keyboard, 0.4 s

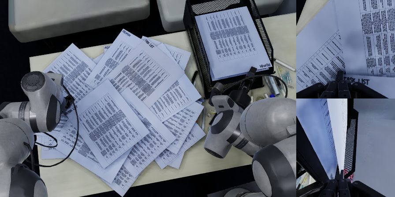R 378 1094 422, 47 12 87, -4 -99 16, 2. L -329 1229 302, 1 100 0, 78 0 62, 0. Camera 1261, 0 96 28, 100 0 0

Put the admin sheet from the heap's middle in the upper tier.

R> d2 r4 k12 e1 j11 z16
